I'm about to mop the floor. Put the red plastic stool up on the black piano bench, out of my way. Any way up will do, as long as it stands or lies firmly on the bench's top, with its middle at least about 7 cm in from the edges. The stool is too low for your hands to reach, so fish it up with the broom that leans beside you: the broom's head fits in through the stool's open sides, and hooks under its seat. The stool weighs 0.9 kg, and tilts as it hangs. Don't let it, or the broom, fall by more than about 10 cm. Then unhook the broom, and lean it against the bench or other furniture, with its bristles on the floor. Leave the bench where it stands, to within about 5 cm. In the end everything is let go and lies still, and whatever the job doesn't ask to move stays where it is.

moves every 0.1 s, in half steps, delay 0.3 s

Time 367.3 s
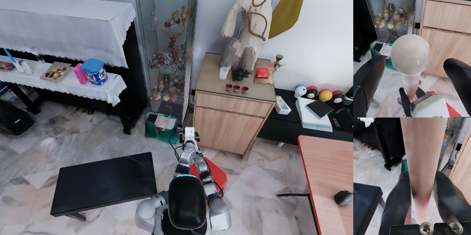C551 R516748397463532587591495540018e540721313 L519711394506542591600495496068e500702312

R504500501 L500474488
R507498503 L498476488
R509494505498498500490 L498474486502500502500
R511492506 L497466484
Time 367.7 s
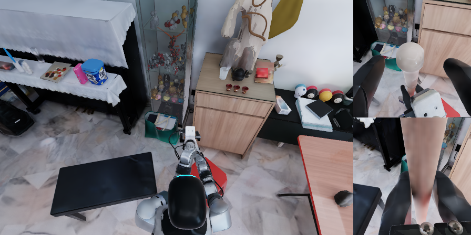C551 R516747398463532587591494540018e541720314 L519705391506542591600495496068e501701311

R513494506 L497464484
R513496504498500500490 L497464482502502500500
R513496504 L497468482
R511494504498498500490 L499472484
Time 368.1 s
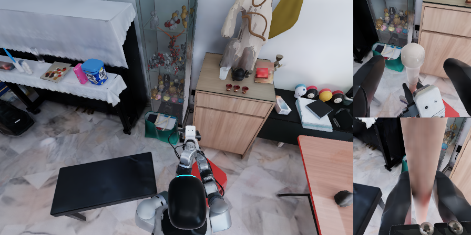C551 R517746399462532587591494542018e541719315 L518701389506541591600496496068e502700311

R515486508 L492474489504502501500
R520480509498498500490 L485478492
R522476510498498502490 L477478494
R520474511 L477482496502500502500
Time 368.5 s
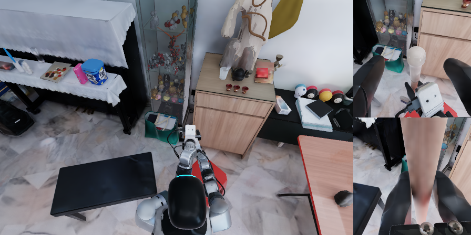C551 R519745399461532586590494543018e542719315 L518695387507540591600495495068e503698311

R517472507498498502490 L475482496504502501500
R517470503 L475484496
R514468502499498504490 L471488495504502501500
R517468503 L472490492
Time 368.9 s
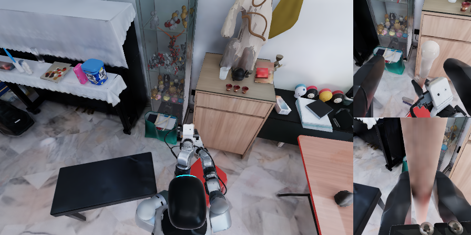C551 R521741401459532585589494544018e544717317 L515692386507538592600496494068e502699311

R514478502 L479494495
R514476502 L483494497502502502500
R514472502498500502490 L481496497
R518468501 L479494497502502502500
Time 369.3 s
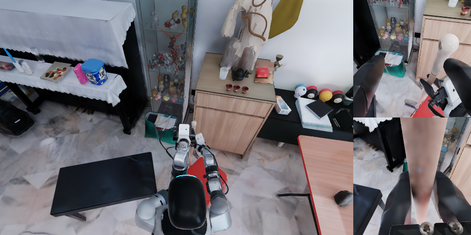C551 R523736401458532585589495546018e546716317 L510689385508535593600496493068e500700313

R521460503501500504490 L481494495
R517460503505500503490 L483498497500502500500
R518456501507500505490 L488500498
R520452499511500506490 L490500500500502500500
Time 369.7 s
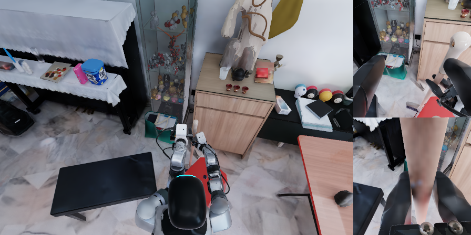C551 R525734401457535583589498546018e548716317 L507687385509534594600497491068e498701315

R524446496511500506490 L490500500
R522442496513500508490 L489498498502504500500
R522438496513500508490 L491500497e500504498
R516444499515500508490 L494500499e504502497
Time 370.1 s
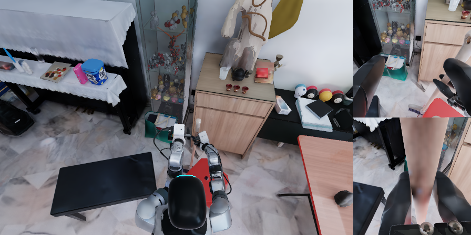C551 R528731400457535583589499546018e550716316 L505686384509532594600498491068e496701316

R514440500515498506490 L488500500
R518438497517500505490 L486498502502498500500
R521434494517500507490 L488498502
R521432494519500507490 L488496500502500500500
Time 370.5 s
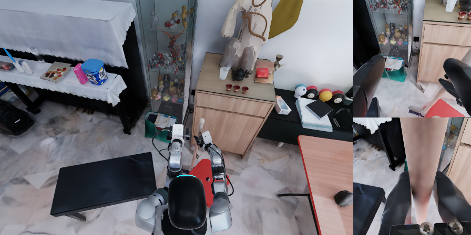C551 R531728398457534583589501546018e552717315 L504685384512531594599498488068e496701316

R521430494519498507490 L488496500
R521430492519498507490 L490498500500502500500
R516438497517500505490 L494502499
R515438495517500505490 L494500499
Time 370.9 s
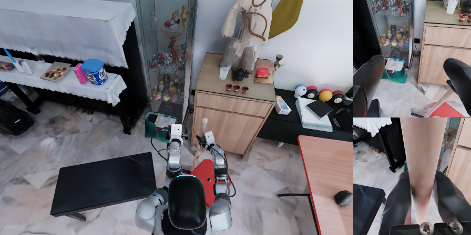C551 R534725396456532584589501546018e554718313 L502684384512530595599498488068e495701317

R519438493517500505490 L494502499
R523434490517500507490 L492502501500502500500e504502497
R523432490517500507490 L494500501e504502497
R522432488517500507490 L486498502
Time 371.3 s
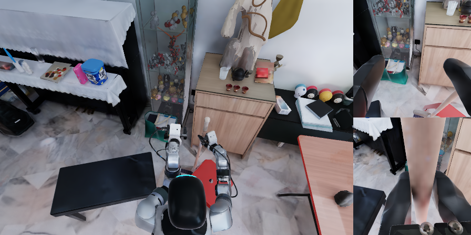C551 R537721394456530585589502546018e556718312 L501683384512529595599498488068e494701318

R520434486517498505490 L486502502500498500500
R520436486517498505490 L488500502
R517444491517500505490 L492500501
R515442493517500505490 L492502501
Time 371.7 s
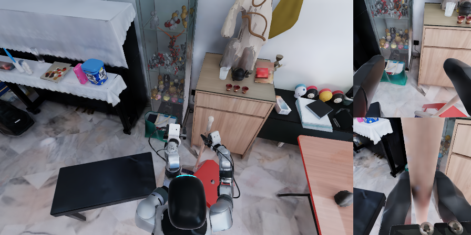C551 R540716392456527585589502545018e559718311 L501683384514528595599498486068e494701318

R517438491517500505490 L492500499500500498500
R518434489517500505490 L490500500
R518432487519500505490 L492498499500502500500
R518432487519500505490 L492502501e505500495
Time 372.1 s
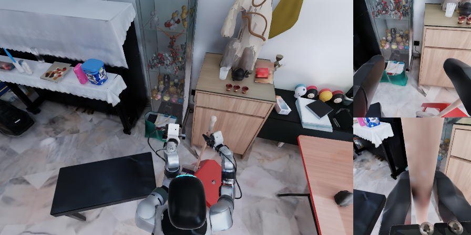C551 R542713390455525586589503546018e560717310 L500682384514527595599499486068e493701318

R520434486517500505490 L492502501500502500500e509500494
R520432485517498505490 L486502502
R518436487517498505490 L484500503
R512432490519498505490 L490502502
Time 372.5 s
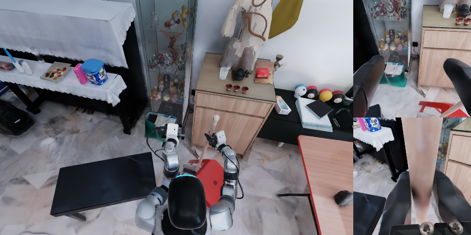C551 R544708388455522587589503545018e562717310 L499681383516526595599498484068e492701319

R509430492519500505490 L490502502
R509424492519502503490 L490502502500500498500
R513420494521502503490 L492500501e509500494
R513418494521502503490 L492500501e513500492
